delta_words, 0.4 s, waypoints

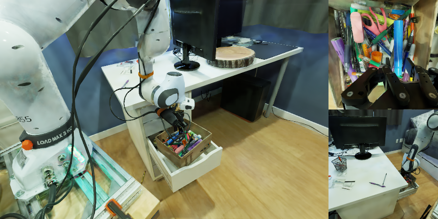R 24 615 670, 1 100 1, -61 0 79, 36. Camera 432, -5 57 82, 100 9 0

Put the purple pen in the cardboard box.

R left 52 up 185 away 10 tipnear 1 ccw 12 tipleft 1 close 1
